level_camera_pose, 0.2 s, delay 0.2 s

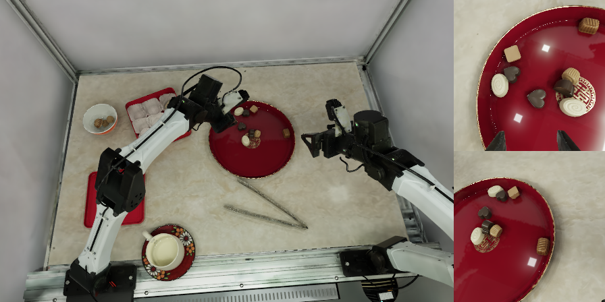R 262 744 378, -44 63 63, 89 20 42, 90. L 11 829 479, 54 78 31, 48 2 -88, 40. Camera 927, 0 92 40, 100 0 0
R566686344456563563589520542090 L503707370554578531548502412040

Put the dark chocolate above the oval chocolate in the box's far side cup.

L505714369554579529547501412040
